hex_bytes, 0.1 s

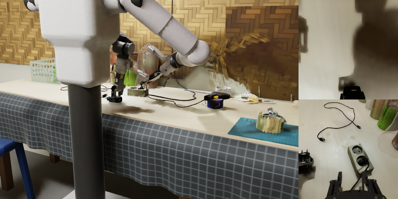R -17 318 1529, -63 57 53, 64 0 77, 47. L -163 381 1443, -18 98 11, -50 1 -87, 38. Camera 408, 0 26 97, 100 0 0

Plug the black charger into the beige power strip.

8008008008008008005157E27CA75F7F38D67EBFFF
